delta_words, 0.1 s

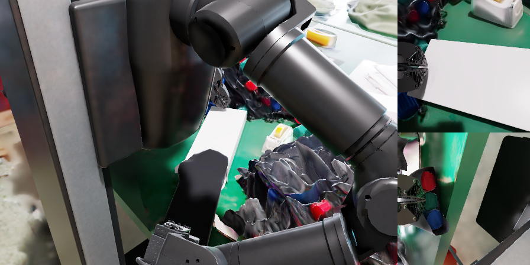R -37 675 560, 6 71 70, -95 -18 26, 0. L 86 652 1109, 40 91 7, -91 39 10, 0. Camera 716, 0 57 82, 100 0 0

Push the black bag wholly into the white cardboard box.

R right 3 up 2 away 7 tipaway 1 L right 10 down 3 away 9 tipaway 5 cw 9 tipleft 4
